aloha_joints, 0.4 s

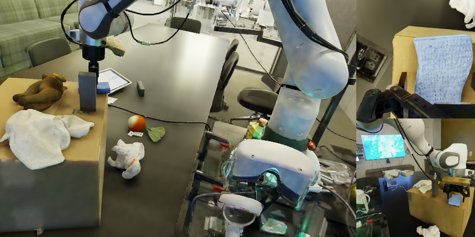R joints -2 36 -4 -97 4 134 -41, 676 -66 273, 0 0 -100, -54 84 0, 85. Camera 193 678 690, 16 -85 -51, -95 -28 16
[-0.032, 0.631, -0.074, -1.695, 0.067, 2.347, -0.712, 1.00]

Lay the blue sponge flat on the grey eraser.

[-0.030, 0.631, -0.076, -1.690, 0.064, 2.333, -0.709, 0.50]
